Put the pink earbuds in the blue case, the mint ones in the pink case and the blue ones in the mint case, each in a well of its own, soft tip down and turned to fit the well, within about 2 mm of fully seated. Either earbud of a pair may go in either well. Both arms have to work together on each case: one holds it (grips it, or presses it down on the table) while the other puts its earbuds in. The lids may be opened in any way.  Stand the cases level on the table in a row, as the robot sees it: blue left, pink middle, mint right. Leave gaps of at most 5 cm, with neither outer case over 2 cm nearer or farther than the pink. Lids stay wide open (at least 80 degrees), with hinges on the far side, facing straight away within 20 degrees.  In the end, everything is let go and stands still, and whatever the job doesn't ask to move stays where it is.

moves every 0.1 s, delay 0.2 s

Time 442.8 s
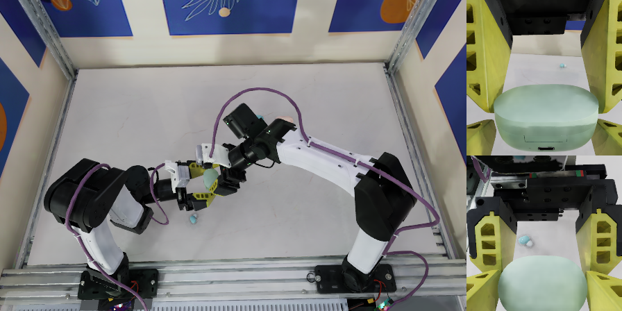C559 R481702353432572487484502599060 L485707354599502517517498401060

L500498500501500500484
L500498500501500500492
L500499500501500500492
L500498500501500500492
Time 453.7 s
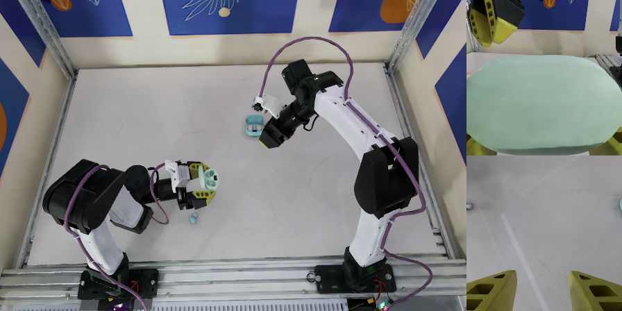C559 R521701384447585500547529583038 L485706354598501517517499402058

R538524496488515490500
R543525496487517489500
R547526494486519489500
R539522493487515490500
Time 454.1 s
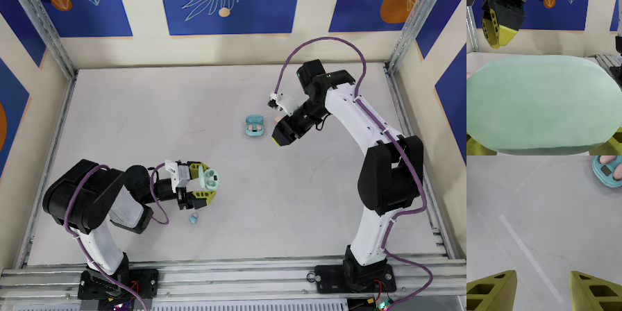C559 R530705386452588501561532572038 L485706354598501517517499402058

R544523492486517489500
R546524489485518489500
R538520489487515491500
R543521486486517490500
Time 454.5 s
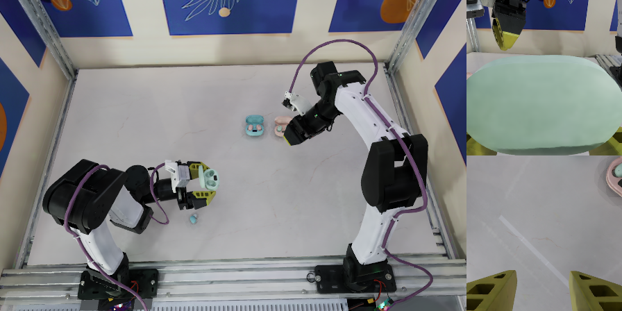C559 R540708387457590500573535558038 L485706354598501517517499402058

R545522484484518490500
R551523480482521489500
R556524479480523488500
R554523475479523488500
